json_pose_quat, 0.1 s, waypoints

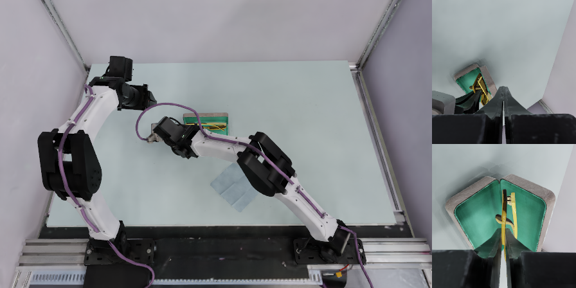R 412 94 54, 76 4 -65, 65 -8 76, 4. L 448 232 164, 51 -7 -86, 85 -10 52, 0. Camera -177 0 950, 51 2 -86, 0 -100 -2
{"right": {"position": [0.412, 0.094, 0.054], "rotation": [0.272, 0.662, 0.621, 0.320], "gripper": 0.004}, "left": {"position": [0.448, 0.232, 0.164], "rotation": [0.203, 0.722, 0.638, 0.174], "gripper": 0.000}}

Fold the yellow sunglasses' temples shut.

{"right": {"position": [0.411, 0.093, 0.036], "rotation": [0.264, 0.662, 0.630, 0.307], "gripper": 0.000}, "left": {"rotation": [0.204, 0.725, 0.635, 0.171]}}
